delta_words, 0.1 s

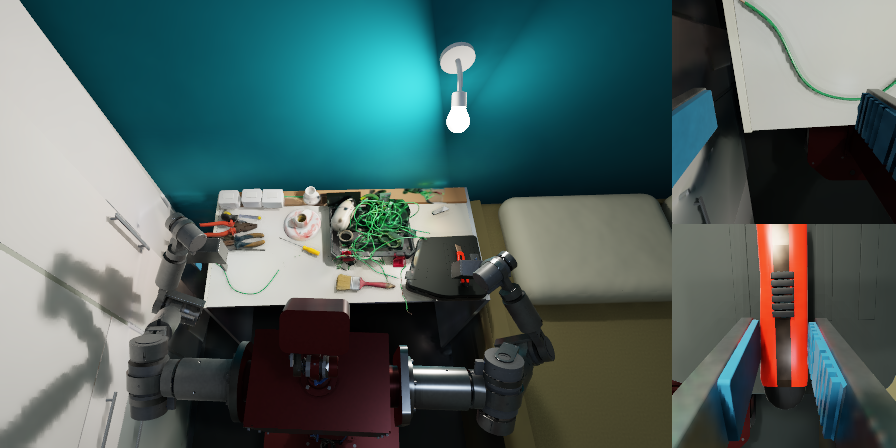R 390 1240 486, -6 97 26, 100 6 -2, 24. L -412 1198 505, 2 100 2, 100 -2 -4, 74. Camera 1344, -2 88 48, 100 2 0

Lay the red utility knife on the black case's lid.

R right 23 down 20 away 3 tipaway 0 close 24
